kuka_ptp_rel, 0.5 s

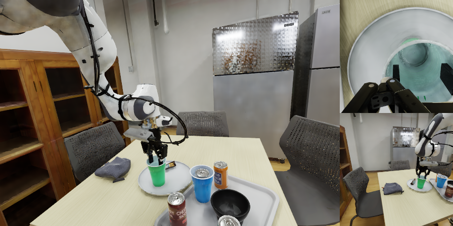R joints 5 31 -9 -116 6 145 10, 593 -43 117, -2 -1 -100, 34 94 -1, 54. Camera -12 -339 501, 92 32 -24, 30 -95 -10

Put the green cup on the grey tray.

PTP_REL {A1 0.45, A2 -1.15, A3 -0.40, A4 -1.01, A5 -0.88, A6 -0.70, A7 0.61}
GRIP(54.3)
